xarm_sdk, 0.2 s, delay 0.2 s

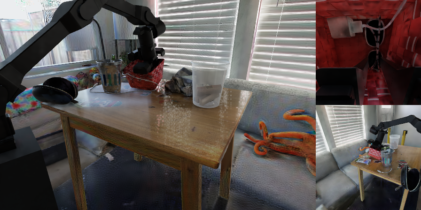R 547 136 47, 29 12 -95, 87 38 31, 21. Camera 39 -481 229, 61 70 -37, 75 -66 -1
arm.set_servo_cartesian([546.6, 135.6, 46.7, 161.9, 0.4, 113.4])
arm.set_gripper_position(203)

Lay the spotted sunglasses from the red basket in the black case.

arm.set_servo_cartesian([555.6, 139.3, 58.9, 158.8, 3.6, 112.2])
arm.set_gripper_position(160)
